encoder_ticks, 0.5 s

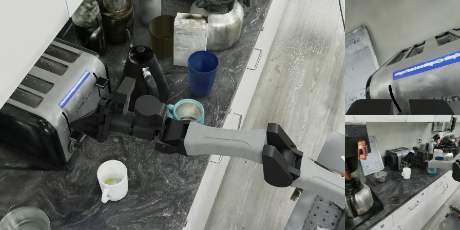R joints 15 160 147 19 -3 26, 732 224 127, 94 31 11, 32 -84 -43, 0. Camera 194 686 1072, 30 -52 -80, -86 -51 1
2216,3867,3724,2261,2010,2345,0

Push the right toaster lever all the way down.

2216,3776,3663,2328,2113,2137,0
